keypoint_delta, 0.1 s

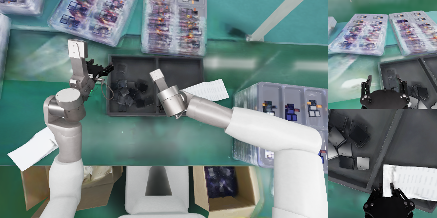R 46 704 132, -2 99 13, 92 -3 39, 22. L -231 592 287, 10 60 80, 99 3 -14, 70. Camera 751, 5 99 16, 100 -5 0

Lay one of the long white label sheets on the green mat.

R500506500495500499504500502
